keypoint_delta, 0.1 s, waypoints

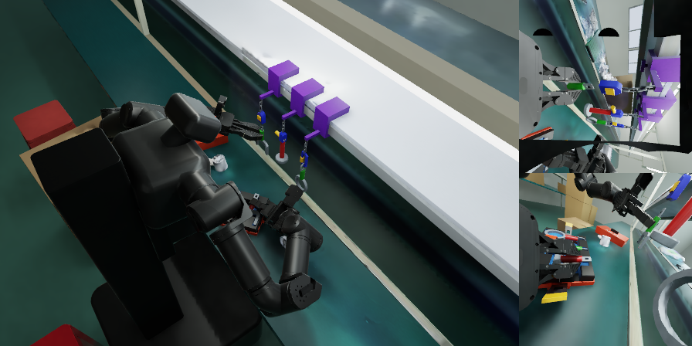R -25 1237 909, -48 53 70, 65 75 -12, 18. L -4 1090 1148, 95 24 -18, -19 0 -98, 18. Camera 1292, 0 76 65, 100 1 0

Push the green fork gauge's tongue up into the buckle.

R501504502509525488484498490 L501499501502501517495501481
